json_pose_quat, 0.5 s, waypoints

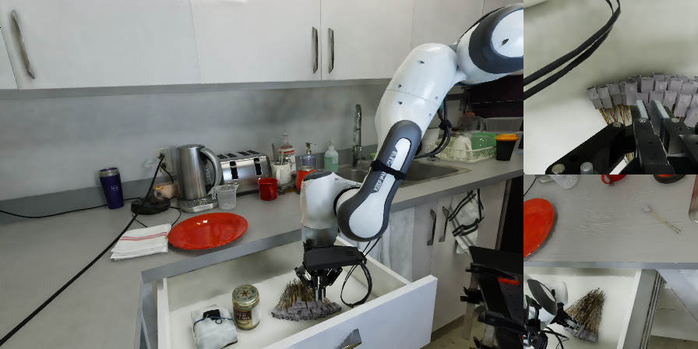R 564 134 -118, -1 2 -100, 81 59 1, 11. Camera 368 707 383, 51 -83 -24, -86 -51 -7
{"arm": {"position": [0.564, 0.134, -0.118], "rotation": [0.008, -0.454, -0.891, -0.008], "gripper": 0.011}}

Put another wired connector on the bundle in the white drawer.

{"arm": {"position": [0.573, 0.135, -0.127], "rotation": [0.001, -0.454, -0.891, 0.003], "gripper": 0.000}}
